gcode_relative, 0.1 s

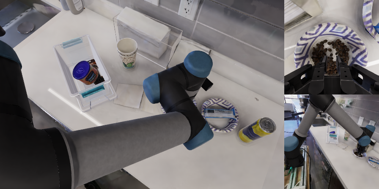R 629 -129 37, 0 0 -100, -21 -98 0, 20. Camera 302 -206 725, 35 29 -89, 65 -76 0

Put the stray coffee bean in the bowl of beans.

G91 G1 X0.2 Y-0.1 Z11.0 A0.0 B0.0 C0.0 S25.9
